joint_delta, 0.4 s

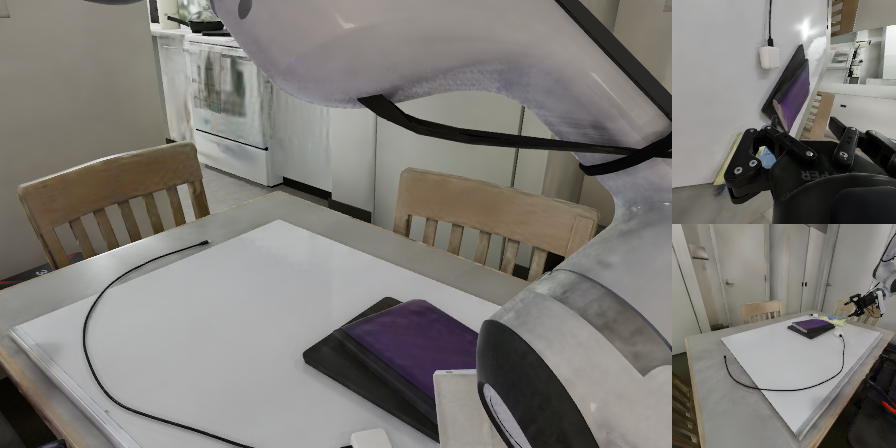R joints -16 38 -41 -114 78 93 -59, 487 -299 144, 55 64 -54, 35 41 84, 88. Camera 71 -466 535, 67 61 -42, 68 -74 0

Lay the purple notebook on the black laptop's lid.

done
